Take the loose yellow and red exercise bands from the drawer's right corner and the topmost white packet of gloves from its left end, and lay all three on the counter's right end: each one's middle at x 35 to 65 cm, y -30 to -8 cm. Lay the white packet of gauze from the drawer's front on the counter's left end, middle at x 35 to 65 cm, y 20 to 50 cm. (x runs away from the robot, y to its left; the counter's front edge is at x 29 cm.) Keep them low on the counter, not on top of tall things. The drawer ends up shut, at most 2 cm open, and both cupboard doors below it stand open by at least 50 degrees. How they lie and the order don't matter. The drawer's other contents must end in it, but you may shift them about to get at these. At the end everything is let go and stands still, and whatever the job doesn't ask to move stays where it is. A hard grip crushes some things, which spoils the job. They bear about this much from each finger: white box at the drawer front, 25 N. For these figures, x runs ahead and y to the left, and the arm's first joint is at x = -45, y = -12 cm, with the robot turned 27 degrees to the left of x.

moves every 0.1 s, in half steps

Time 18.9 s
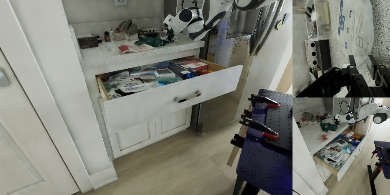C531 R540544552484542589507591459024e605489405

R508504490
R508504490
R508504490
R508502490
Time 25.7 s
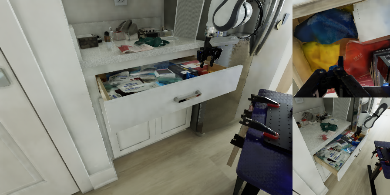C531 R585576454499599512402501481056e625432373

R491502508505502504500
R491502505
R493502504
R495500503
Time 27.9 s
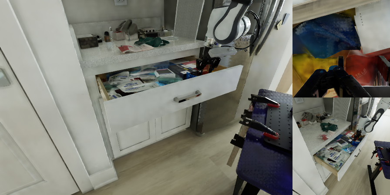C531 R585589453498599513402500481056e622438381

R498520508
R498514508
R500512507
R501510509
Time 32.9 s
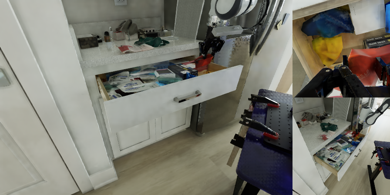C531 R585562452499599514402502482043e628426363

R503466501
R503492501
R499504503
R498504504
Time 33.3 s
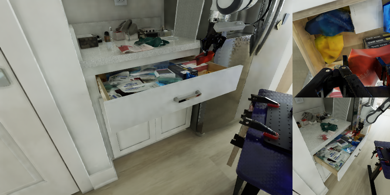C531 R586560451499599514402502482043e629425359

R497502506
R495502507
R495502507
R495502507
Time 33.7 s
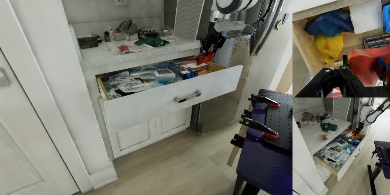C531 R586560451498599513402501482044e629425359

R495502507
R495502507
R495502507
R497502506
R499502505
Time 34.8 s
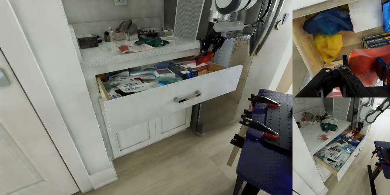C531 R585560453498599513402500482044e629425360

R496452528
R493426548
R492408558500498500490
R494408564500496500490
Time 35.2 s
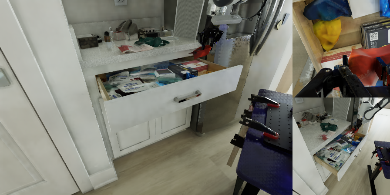C531 R583551461496599515402499481044e629425360

R495414563501494497490
R496430565501494497490
R494440569501494497490
R492454577500492500490
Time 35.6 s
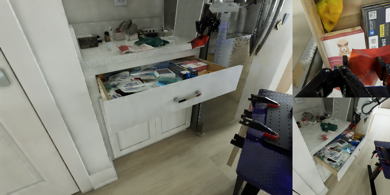C531 R582539471496598517402500478044e629425361

R491466584500492500490
R490476589500490500490
R488484595502490499490
R485488597502488499490
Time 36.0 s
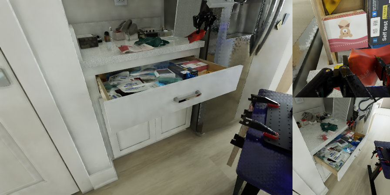C531 R580534484494598520404499473043e628429368

R484492600502488499490
R484494600503486501490
R485494601503486501490
R485494601503488501490
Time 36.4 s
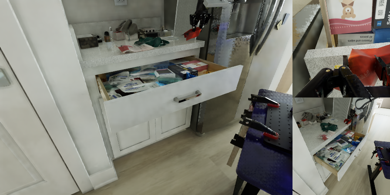C531 R578532498491597523406499466043e626434377

R485494601503488501490
R483496601503488501490
R481498602503488501490
R485502574502490499490
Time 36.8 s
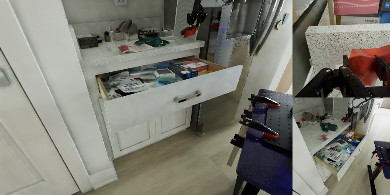C531 R576531512489596525408500461043e625441386

R483514566500492500490
R482522557
R482524552499496498490
R482528545
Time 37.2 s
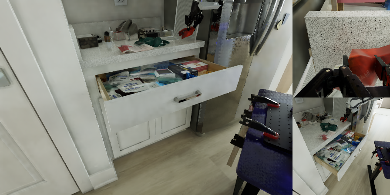C531 R575533520488596525409499458043e623448392

R482528536
R483526526
R483520519
R485516514
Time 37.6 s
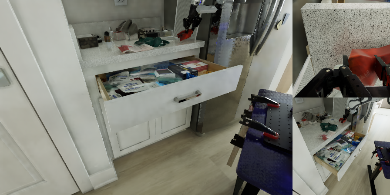C531 R573538524487596525409499458043e622454396

R488514512
R489514509
R490514511
R491512508
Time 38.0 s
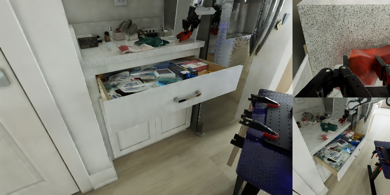C531 R572539526487596525409498458043e622456398

R491508505
R494506501
R496504500
R495504499
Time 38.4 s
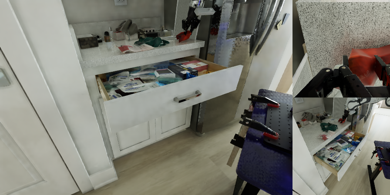C531 R572540526487596525409498458043e621457398

R496504498500498496519
R496504498500498496519
R496504498500500496519
R499504498500500496512
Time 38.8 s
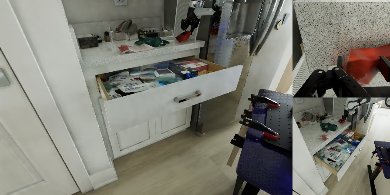C531 R571540526487596525410499457060e621457398

R503502501
R506500503
R508500502
R505500501
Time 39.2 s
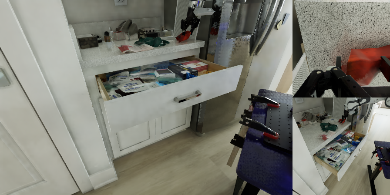C531 R571540526488596525410500457062e620458398

hold
hold
hold
hold
hold
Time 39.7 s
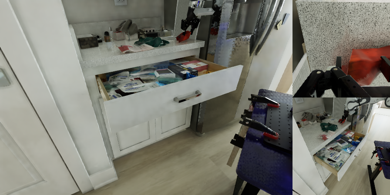C531 R572540526488596525410500457062e620458398

hold
hold
hold
R502484492
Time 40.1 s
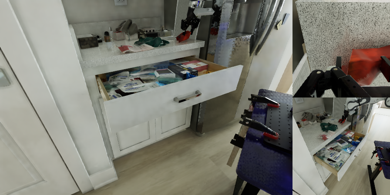C531 R572540526489596525410500457062e620458398

R505470485
R510452478
R514438469
R519434449496500498500
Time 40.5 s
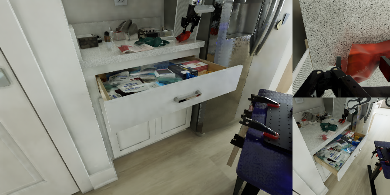C531 R572535526489596526409501457062e620455397

R526440434495500496500
R530468413494502490500
R534496396493502483500
R536520384491502477500
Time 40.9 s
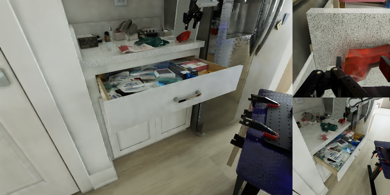C531 R574531518493597524409504458062e621448392

R538530378491502477500
R540530379493502476500
R541526381493502476500
R542524382494502478500
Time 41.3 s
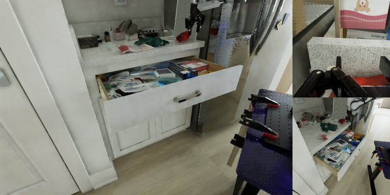C531 R578537504506598520410514459062e620442385

R542524382494502478500
R542526382494502478500
R542530385495502480500
R541534388495502480500
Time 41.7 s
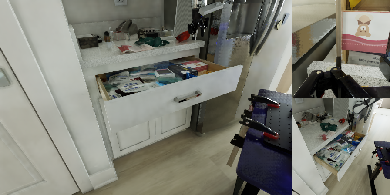C531 R582543491517597517412523459062e620437379

R538540392498502480500
R537546397499502482500
R536550403500502484500
R533556411501500486500
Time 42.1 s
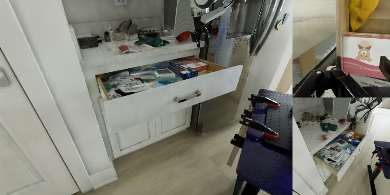C531 R586551478529595514414532460062e619435375

R530562420502498487500
R526568429504498491500
R524570437506498494500
R517552453505498497500
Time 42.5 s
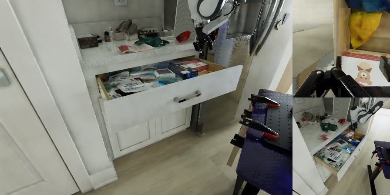C531 R590561470537592514417539461062e617435374

R512550461506498499500
R509546467504496500500
R506548471504496500500
R505544474
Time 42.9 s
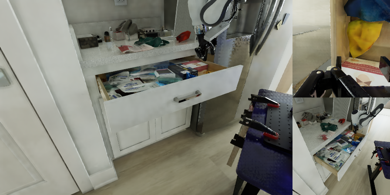C531 R593567466539590516418543462062e616435374

R503540477
R502534480504498502500
R501528481
R499526482
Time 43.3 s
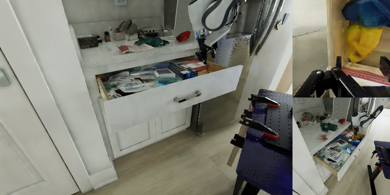C531 R594571464541590517419544462062e615436375

R499524482502496503500
R499524482
R499524482502496503500
R498520485
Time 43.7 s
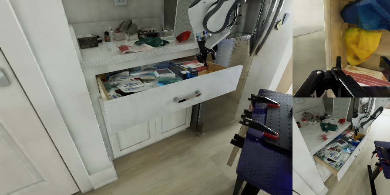C531 R594574463542589518419545462062e615437376

R496514486
R496510489
R496508489
R497508490
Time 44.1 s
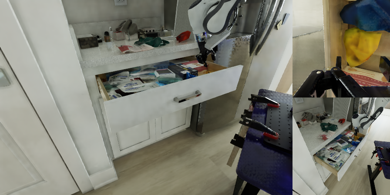C531 R594574463542589518419545462062e614437376

R496508489
R497506490
R498502492
R500496496
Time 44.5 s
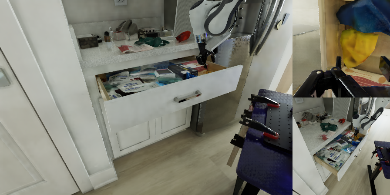C531 R594576462540590519419544461062e614437376

R501494497
R502492499
R502492499
R501494497
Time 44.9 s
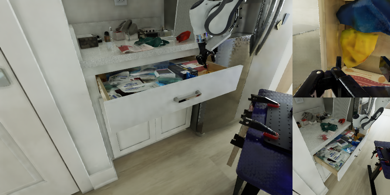C531 R594576462539590519419544461062e614437375

R501496497
hold
hold
hold
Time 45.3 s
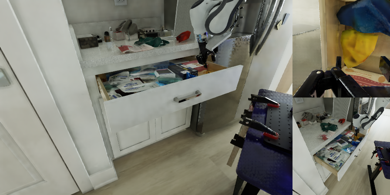C531 R594575461539590519419544461062e615436375

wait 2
R505510509496496505508
R509520516493490511508
R513532522490484518515
R520540526486482520508
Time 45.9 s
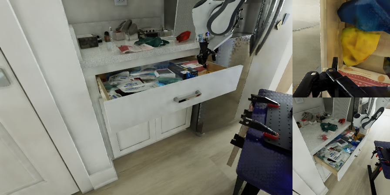C531 R595576463535592520419540457075e616436376

R520546526483482522514
R512550525484482524507
R502554520486486520507
R496558514489490513500
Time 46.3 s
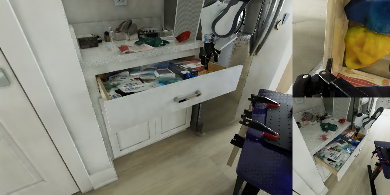C531 R599581466525595517420531449087e619438380

R490562506492494510500
R484564505492496507500
R483564507494498506500
R486562513496498505500
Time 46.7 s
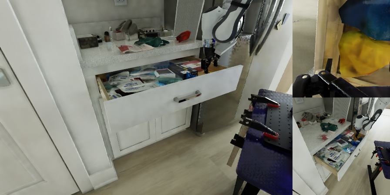C531 R598588464523596515420528447087e619441383

R488560519
R492560521
R494548522
R495536524
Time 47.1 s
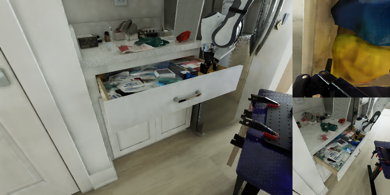C531 R598594464522596514420526446087e617444386

R495524524501502502460
R494518522501502502460
R492516518501500502460
R488520512499500503460
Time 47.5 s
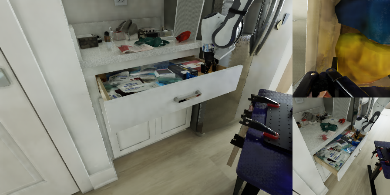C531 R599594466522596515420527447072e617445387

R487520510499500503460
R487520510499500503460
R487520510499500503460
R487520510499500503460
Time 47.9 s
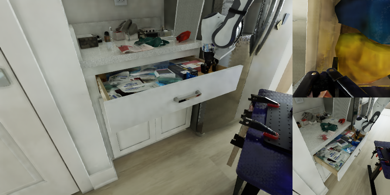C531 R599594466522596515420527447071e617444387

R487520510
R487520510
R487520510
R487520510
R487504510
R485490511
R485470511
R483448510
R484416509
R488390507
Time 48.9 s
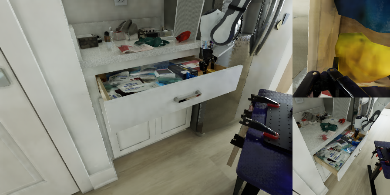C531 R596588467521596516420527447070e618442384

R489368504
R490358503
R496372500
R498392497
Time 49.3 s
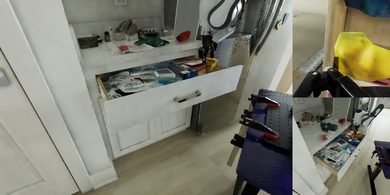C531 R593570469521596517419527448069e621435376

R501432495493498500490
R504466491493498500490
R506490490493500500490
R507500489491500501490
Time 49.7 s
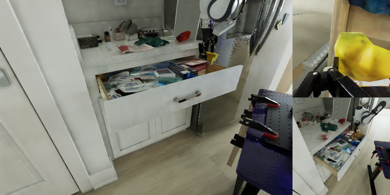C531 R593564470521596518420528447069e623432373

R507500489491500501490
R507500489493500500490
R505498493493500500490
R502496496
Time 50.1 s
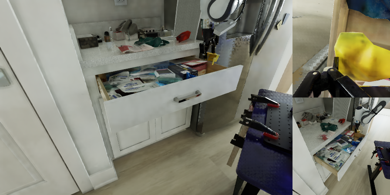C531 R594565468522597515420526446069e623432373

R500494500
R498494504
R499494505
R499496503
